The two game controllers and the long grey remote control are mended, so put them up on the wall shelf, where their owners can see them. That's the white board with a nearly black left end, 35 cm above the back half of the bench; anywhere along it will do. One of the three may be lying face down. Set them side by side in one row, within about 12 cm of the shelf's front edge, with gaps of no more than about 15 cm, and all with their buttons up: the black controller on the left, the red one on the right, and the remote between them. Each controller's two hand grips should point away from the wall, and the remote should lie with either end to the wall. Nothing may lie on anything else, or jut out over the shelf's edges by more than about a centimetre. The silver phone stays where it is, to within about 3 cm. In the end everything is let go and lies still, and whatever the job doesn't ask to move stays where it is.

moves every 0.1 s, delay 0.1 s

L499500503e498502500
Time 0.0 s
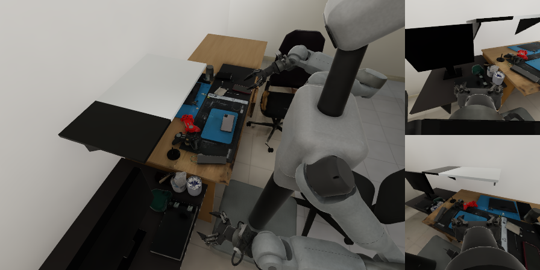C549 R561671496418557495493498600090e697636443 L498706310433557547560505580089e634665263

L497501513502503501500e494508501
L494501527505507501500e486516502
L491501541507510502500e478524502
L489499553508512503500e471529504
L491497565509516503500e464533505
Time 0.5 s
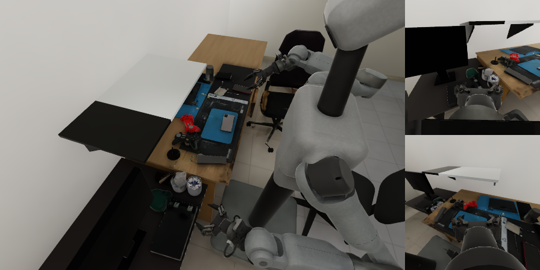C549 R561671496418557495493498600090e697636443 L495707323437552558568501573089e627672264

L492494574508519504500e455535507
L495491580507522506500e448535508
L500488586507525506500e441533510
L505488586504527507500e434530511
L511489583501529508500e429524512
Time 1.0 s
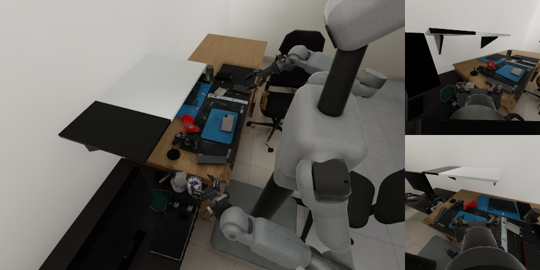C549 R561671496418557495493498600090e697636443 L493703362461539583591501543089e602688268

L517491577498530509500e426517513
L519495568495530510500e424509513
L521501557491529511500e424501513
L519508544488528512500e426494513
L515513531486526512500e429487512
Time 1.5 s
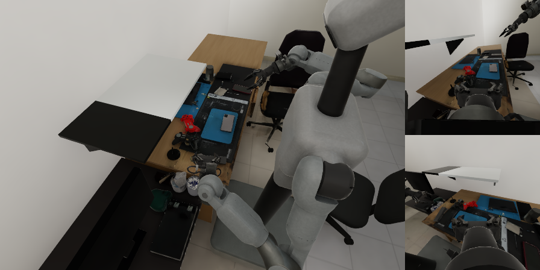C549 R561671496418557495493498600090e697636443 L502701396500544590598518491089e566694274

L508518518483523512500e433480510
L501522506481521512500e438476509
L494522497481518512500e445473508
L488521489482514511500e453471505
L484518484483512510500e461472504
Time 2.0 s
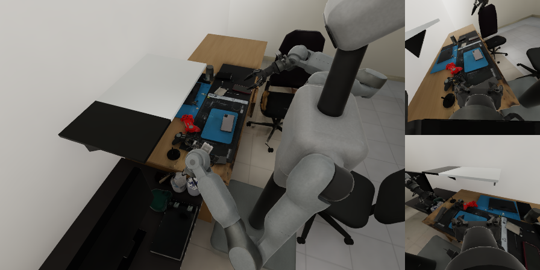C549 R561671496418557495493498600090e697636443 L504709401519569570583527451089e537685279

L482516481484509509500e468474503
L482512483487506508500e476478502
L486508486490504506500e483484501
L491504491494503503500e490490501
L496502496e496496500
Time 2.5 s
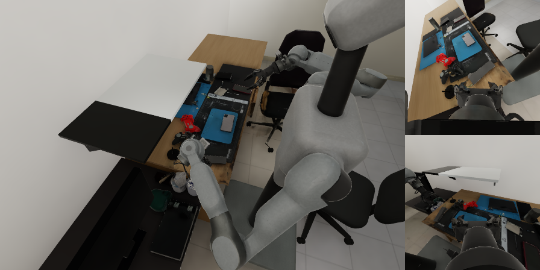C549 R561671496418557495493498600090e697636443 L496715393516587547570524433089e522673280

L499501498
hold
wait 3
L502501502500502500500e498499502
L505503510500507502500e492496507
L510505519499514504500e484491515
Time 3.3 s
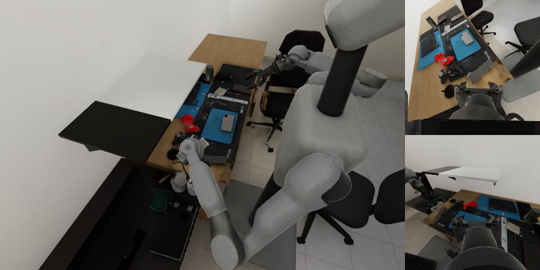C549 R561671496418557495493498600090e697636443 L496716393516588545568524430089e520671282

L515508525498521505500e477485523
L516510525497525507500e472479528
L514514522495528508500e471473530
L512515517494529508500e471469532
L506516509493527509500e473466530
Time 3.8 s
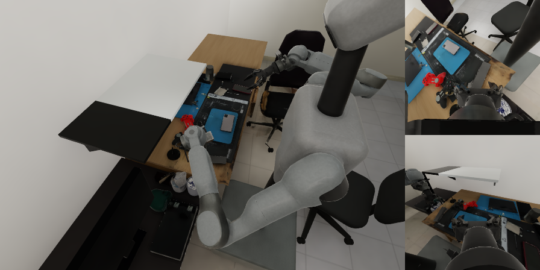C549 R561671496418557495493498600090e697636443 L503721404523592533530525408089e509662293

L500516502492524509500e477465527
L496514497492520507500e482468524
L493510495494515505500e487475518
L493506496496508504500e493484510
L497503499498503502500e497493505
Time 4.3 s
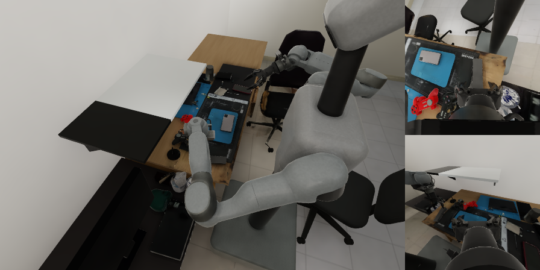C549 R561671496418557495493498600090e697636443 L503727405520597514493515401089e499648305

hold
hold
hold
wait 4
L500508501500500500487
L501515503501500500487
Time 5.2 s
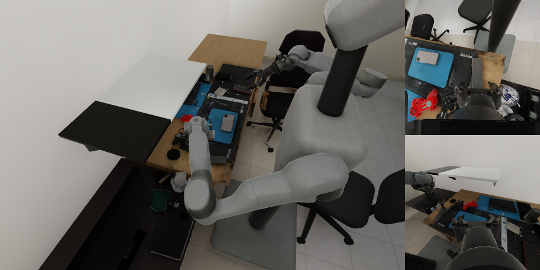C549 R561671496418557495493498600090e697636443 L503728405519597512491514401088e498647306

L502517502500500499490
L502515500e497491504
L501511501e495487504
L498508499
L500507501
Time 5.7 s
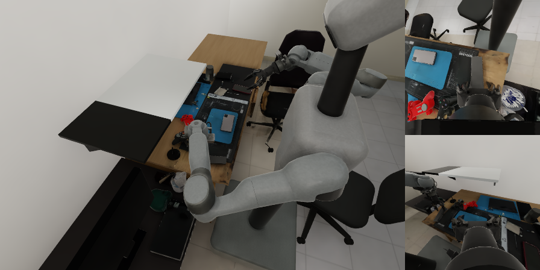C549 R561671496418557495493498600090e697636443 L503734406520597513491515402077e498645308

L500507501501499500500
L501507500
L501508499e498495501
L501506499e497493503
L499503499
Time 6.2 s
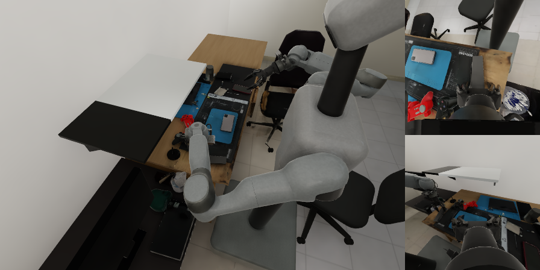C549 R561671496418557495493498600090e697636443 L504737407520597514491516402077e498645308

hold
hold
hold
hold
L500500500500500500460
L500500500500500500460
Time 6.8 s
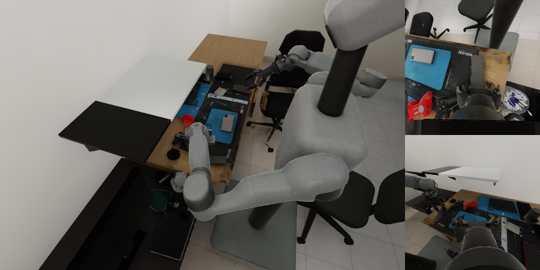C549 R561671496418557495493498600090e697636443 L503738407519597514491516402072e497644309

L500500500500500500460
L500500500500500500460
L500500500500500500460
L500500500500500500460
L500475500
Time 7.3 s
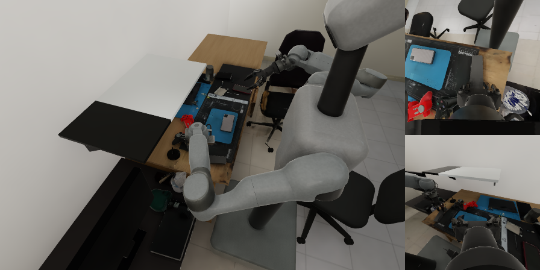C549 R561671496418557495493498600090e697636443 L503738407519597514491516402050e497643308

L500451500
L497435504
L498435503e492459496
L499461501e495470498
L497486500
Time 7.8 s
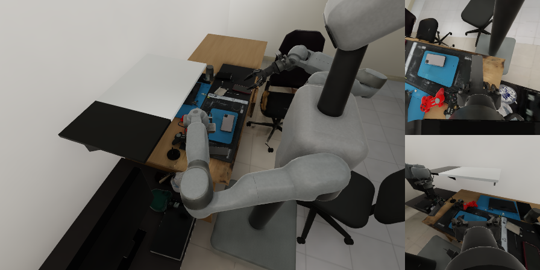C549 R561671496418557495493498600090e697636443 L504715407520597514492516402050e495633307

L501502497
hold
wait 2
L508500507503500496490e501506500
L528495527511499486490e504521500
L550483552521498474490e508541499
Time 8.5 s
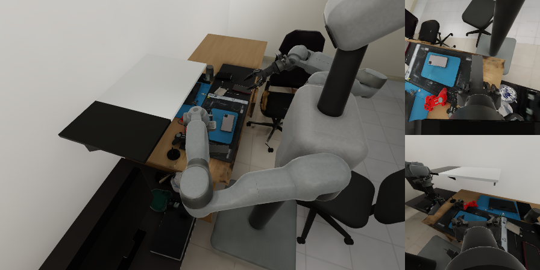C549 R561671496418557495493498600090e697636443 L505713408521597515491517402050e495631307

L559463568530495464490e515556498
L550440573536490457490e523565495
L525422565539485455490e530567493
L492415549538481457490e535563491
L466424528534480462490e536554490
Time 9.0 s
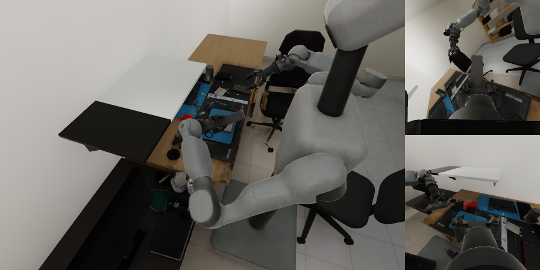C549 R561671496418557495493498600090e697636443 L530690439565545562529560426050e503658304

L454443510526481470490e531541492
L464468501516487481490e521525494
L483486499507495493490e509510498
L495495500
L499496500
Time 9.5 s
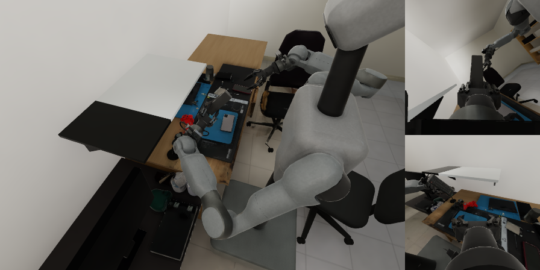C549 R561671496418557495493498600090e697636443 L515667446554489584571560463050e516675301

L499498500
L499498500
L499498500
hold
hold
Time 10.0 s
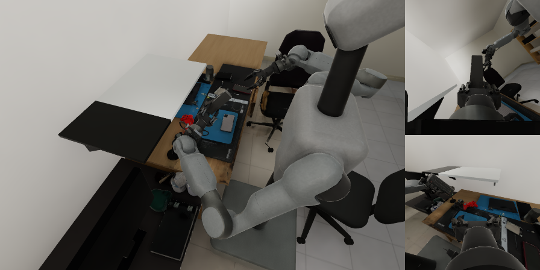C549 R561671496418557495493498600090e697636444 L515666446554488584571560463050e516675301

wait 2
R493497496501497502500e498502505
R474490485505488506500e491506519
R452481468510477510500e481511538
R438472450515468513500e470512554
R436468435518461516500e460510562
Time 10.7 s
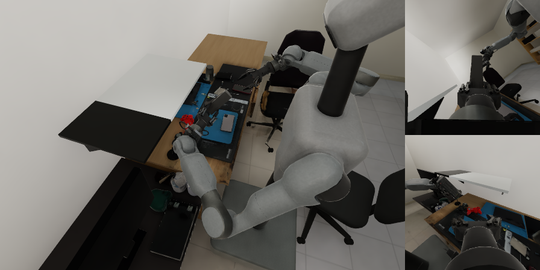C549 R552667490415552486478490597090e694638450 L515666446554488584571560463050e516675301

R444469426521458516500e453505564
R457476426522459514500e450498560
R471482434521463512500e453492551
R483490450517471508500e461490538
R492495470511482505500e474492523
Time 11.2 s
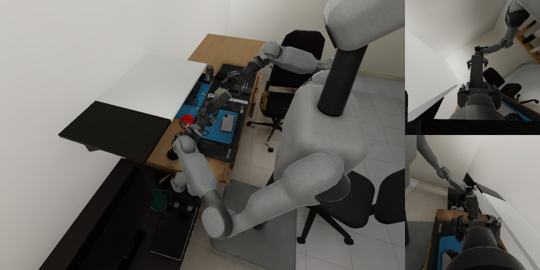C549 R528653453429544445430447548090e673639478 L515666446554488584571560463050e516675301

R496498487505493502500e489496510
R499500497
hold
hold
hold
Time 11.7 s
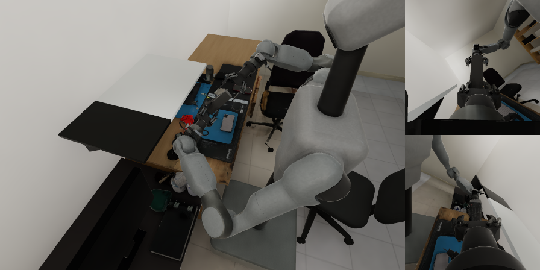C549 R526652448434546441427442537090e667637484 L515666446554488584571560463050e516675301

hold
R494503494500499500486
R489506489500499501486
R489508486501499501489
R492508487
R494506489
R495506491
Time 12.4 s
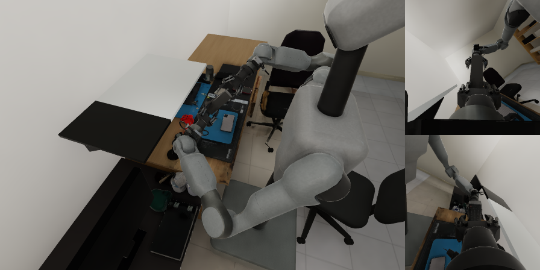C549 R522654444433545441428440536076e665636486 L515666446554488584571560463050e516675301

R496505493
R497504495
R497504496
R497504495
R497504495
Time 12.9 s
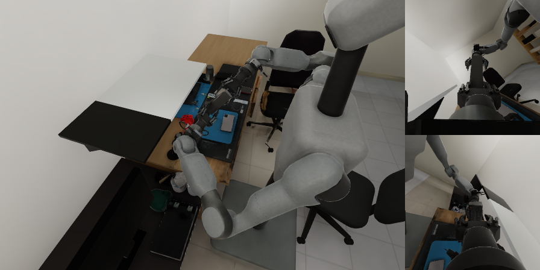C549 R519655441433545441428440536076e663634487 L515666446554488584571560463050e516675301

R498503495
R499503497
R500502498
hold
hold
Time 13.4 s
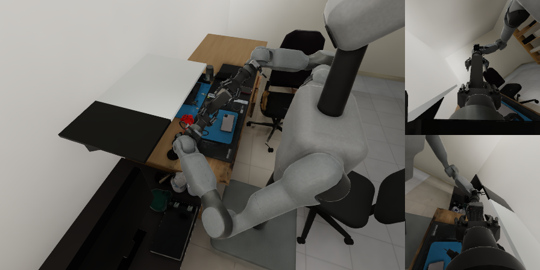C549 R519656440433545441428441536076e662634488 L515666446554488584571560463050e516675301

hold
R500501500500500500460
R500501500500500500460
R500500500500500500460
R500500500500499500460
R500500500500499500460
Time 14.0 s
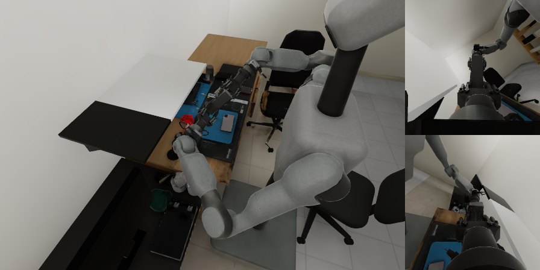C549 R519656440433545441428441536049e662633488 L515666446554488583571560463050e516675301

R500500500500500500460
hold
hold
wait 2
L501500500500500500540
L500500500500500500540
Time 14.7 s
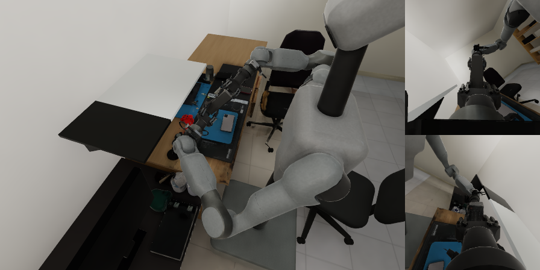C549 R519657440434545440428441535048e662633488 L515666446554488584571560463051e516675301

L500500500500500500537
L500501500499500500518
hold
hold
hold
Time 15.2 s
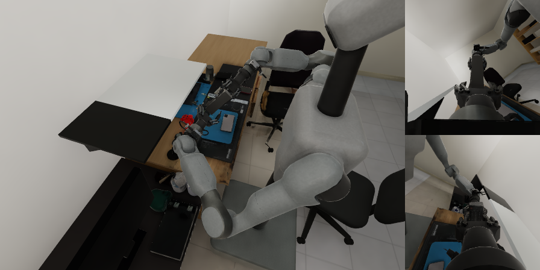C549 R519656440434545440428441535048e662633488 L515666446554488584571560463089e516675300

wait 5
L495501494e503502496
L483504476501498500500e509505484
L466508452502495501500e517509468
L456515430500494502500e524509456
L455516417499493504500e528507452
L459518413498493506500e529503452
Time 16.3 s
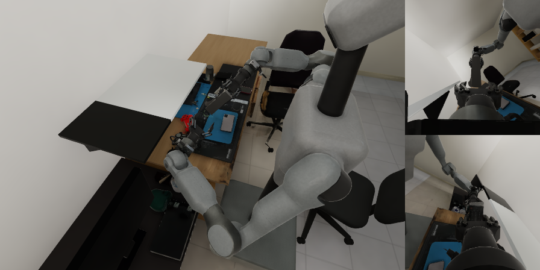C549 R519656440434545440428441535048e662633488 L502670424550490586570562466089e522678288

L468518418497494507500e527499457
L477514433496495507500e522497466
L487508457497497505500e514497479
L496502483e506499492
L500500498
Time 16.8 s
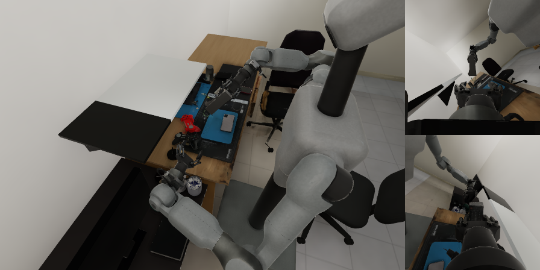C549 R519656440434545440428441535048e662633488 L490677392544500590566567467089e533677271

hold
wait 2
R499496494506496502490e493498504
R495488483521487506490e475491516
R490475475540477512490e454478527
R485461480553474516490e442461530
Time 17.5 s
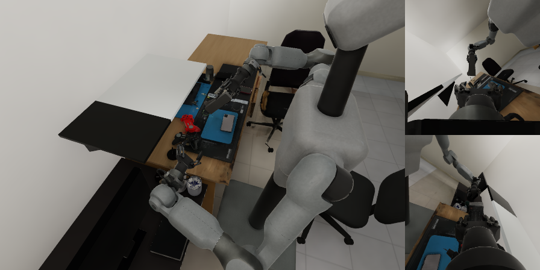C549 R518656437438555444428433514048e656630491 L490677392544500590566568467089e533677271

R482452494558478517490e444448524
R483450503553484516490e454447514
R488460504536491512490e473459506
R495477501516496506490e490478501
R499493499504499502490
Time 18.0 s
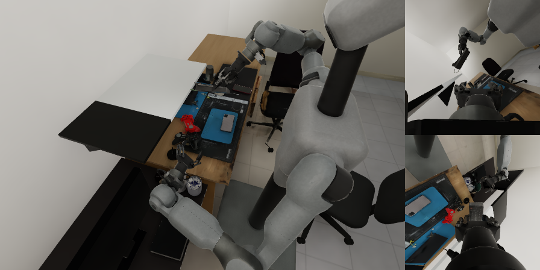C549 R512638437435573479448437442048e636612499 L490677392544500590566568467089e533677271

hold
hold
hold
hold
R493500504502500500490e496494500
R478501516508499500490e484481501
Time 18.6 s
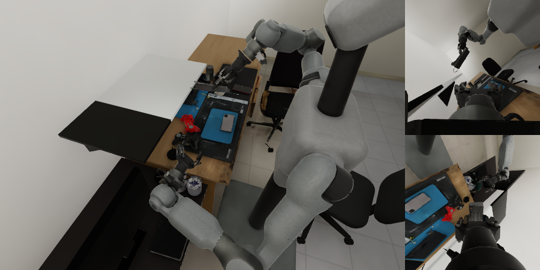C549 R511637437434573481449438440048e634609499 L490677392544500590566568467089e533677271

R458503529516497499490e468465500
R441507537523495498490e451453497
R429512537528492497490e436448491
R425518531530490495490e426451484
R427521523530489494490e423459478
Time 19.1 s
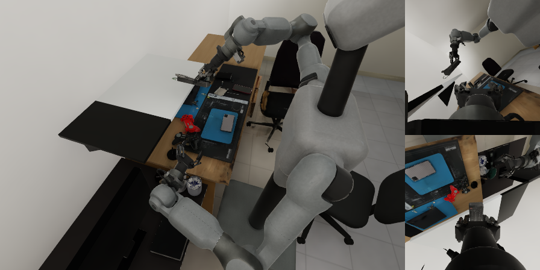C549 R486639454435576502455464418048e616593498 L490677392544500590566568467089e533677271

R435521512528488494490e428469475
R449519504522490494490e440480476
R468514499514493496490e460489482
R486507497506497498490e482496492
R496503498
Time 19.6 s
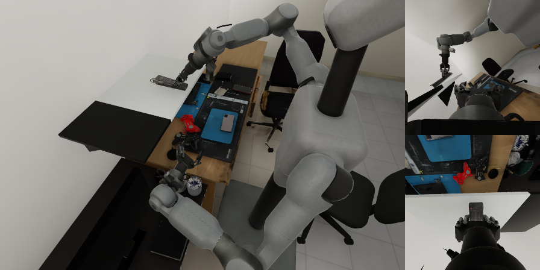C549 R461646460439576521468500405048e589581489 L490677392544500590566568467089e533677271

hold
hold
hold
R500504500
R500508500
R499509500
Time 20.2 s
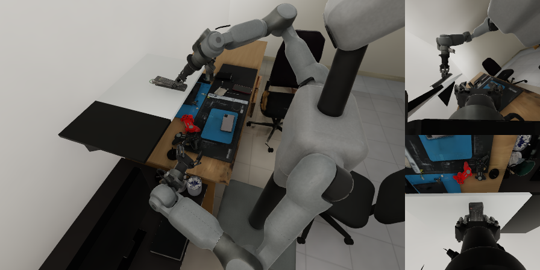C549 R461647460439576521468501405048e588581488 L490677392544500590566568467089e533677271

R500509500
R500507501
R500507500
R500507501
R501507501
